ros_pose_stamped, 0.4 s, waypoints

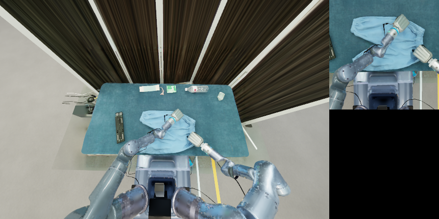R 297 -239 9, 1 0 -100, 53 85 0, 0, tips -13 99 106, -30 105 132, -33 76 90, -45 76 72, -61 78 61. L 471 -113 10, 0 -1 -100, 65 -76 1, 0, tips -7 97 105, 9 107 133, 18 76 89, 32 78 74, 50 79 67. Camera 227 -7 858, 36 1 -93, 3 -100 0
right_pose: {position: {x: 0.2970, y: -0.2394, z: 0.0087}, orientation: {x: 0.274, y: 0.962, z: 0.001, w: 0.005}}
right_gripper: {position: 0.0000}
right_thumb: {thumb_x: -0.0130, thumb_y: 0.0986, thumb_z: 0.1058}
right_index: {index_x: -0.0295, index_y: 0.1053, index_z: 0.1323}
right_middle: {middle_x: -0.0331, middle_y: 0.0759, middle_z: 0.0904}
right_ring: {ring_x: -0.0448, ring_y: 0.0761, ring_z: 0.0717}
right_little: {little_x: -0.0605, little_y: 0.0778, little_z: 0.0615}
left_pose: {position: {x: 0.4709, y: -0.1134, z: 0.0096}, orientation: {x: 0.938, y: 0.346, z: 0.001, w: 0.003}}
left_gripper: {position: 0.0000}
left_thumb: {thumb_x: -0.0067, thumb_y: 0.0970, thumb_z: 0.1055}
left_index: {index_x: 0.0093, index_y: 0.1066, index_z: 0.1333}
left_middle: {middle_x: 0.0178, middle_y: 0.0756, middle_z: 0.0894}
left_ring: {ring_x: 0.0324, ring_y: 0.0780, ring_z: 0.0736}
left_little: {little_x: 0.0503, little_y: 0.0785, little_z: 0.0671}

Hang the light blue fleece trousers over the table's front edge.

right_pose: {position: {x: 0.2938, y: -0.2401, z: 0.0037}, orientation: {x: 0.273, y: 0.962, z: -0.001, w: 0.002}}
right_thumb: {thumb_x: -0.0130, thumb_y: 0.0986, thumb_z: 0.1059}
right_index: {index_x: -0.0295, index_y: 0.1050, index_z: 0.1321}
left_pose: {position: {x: 0.4681, y: -0.1135, z: 0.0051}, orientation: {x: 0.940, y: 0.342, z: -0.001, w: -0.001}}
left_index: {index_x: 0.0093, index_y: 0.1063, index_z: 0.1332}
